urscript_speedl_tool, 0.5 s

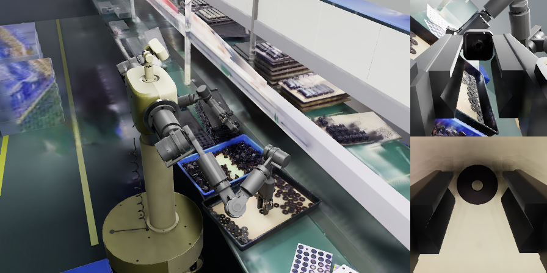R 268 1248 1227, 2 100 2, 46 1 -89, 32. L 146 1039 1590, 37 0 -93, -66 -71 -26, 18. Camera 1267, 0 56 83, 100 0 0

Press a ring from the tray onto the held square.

speedl(in_tool([-0.002, 0.000, 0.013, 0.00, 0.00, 0.00]), a=5) # right
rq_move(151) # right
speedl(in_tool([0.000, 0.000, 0.000, 0.00, 0.00, 0.00]), a=5) # left
rq_move(219) # left
